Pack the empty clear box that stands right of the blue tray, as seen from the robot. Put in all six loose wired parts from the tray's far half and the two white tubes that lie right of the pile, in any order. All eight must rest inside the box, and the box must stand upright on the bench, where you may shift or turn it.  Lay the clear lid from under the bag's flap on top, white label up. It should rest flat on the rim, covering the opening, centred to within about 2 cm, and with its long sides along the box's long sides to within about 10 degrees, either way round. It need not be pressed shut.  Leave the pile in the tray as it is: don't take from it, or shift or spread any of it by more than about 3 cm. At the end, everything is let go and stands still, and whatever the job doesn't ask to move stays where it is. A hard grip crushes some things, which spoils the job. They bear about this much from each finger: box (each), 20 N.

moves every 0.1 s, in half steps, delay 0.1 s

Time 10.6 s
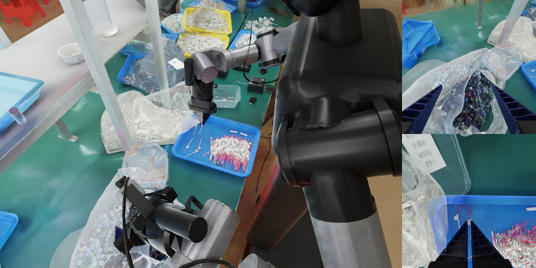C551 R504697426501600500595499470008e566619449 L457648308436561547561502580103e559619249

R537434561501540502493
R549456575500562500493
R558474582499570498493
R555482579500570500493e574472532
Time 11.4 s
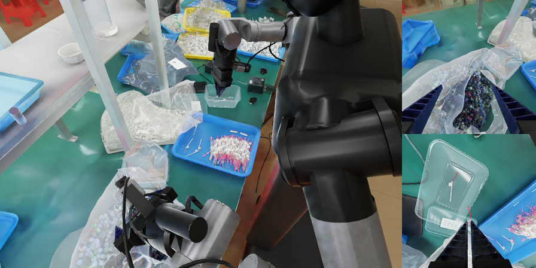C551 R523682455500600500537500407008e591610461 L457648308436561547561502580103e559619249

R539550555499530498493
R525576537500510500493
R518576516
R513564510
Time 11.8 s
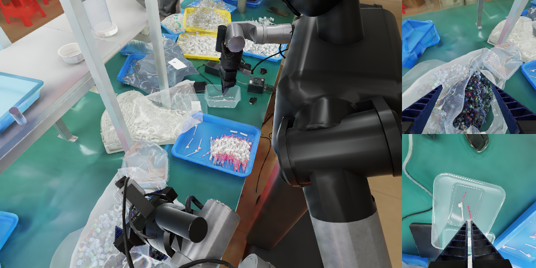C551 R530693464500600500521500402008e598611459 L457648308436561547561502580103e559619249

R504536505500502500514
R503514503500502500513
R499502503500500500509
hold
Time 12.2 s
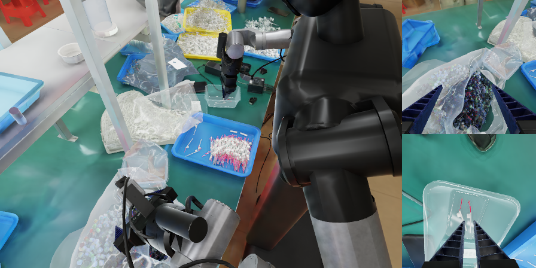C551 R531699465500600500520500402020e598613458 L457648308436561547561502580103e559619249

hold
hold
hold
hold
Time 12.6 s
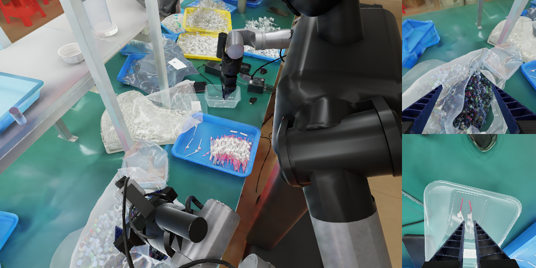C551 R531699465500600500520500402020e598613458 L457648308436561547561502580103e559619249

R499474498
R498446494
R483420490503490503500
R476410480503478503500
R451436456504458505500
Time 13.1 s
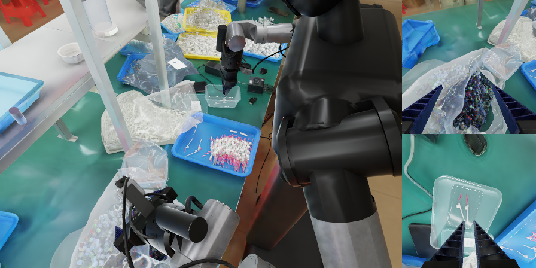C551 R530688463500600499524499403020e597610460 L457648308436561547561502580103e559619249

R434468437507444506500
R428496418505432507500
R425506416505424507500
R425512415507424506500
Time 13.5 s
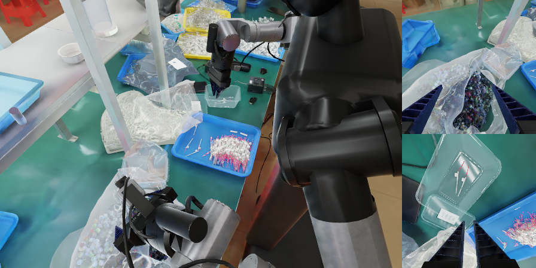C551 R517682449496600502564504423020e587610461 L457648308436561547561502580103e559619249

R421514416508424508500
R425540421505432507500
R432562427505442507500
R457564449503468503500
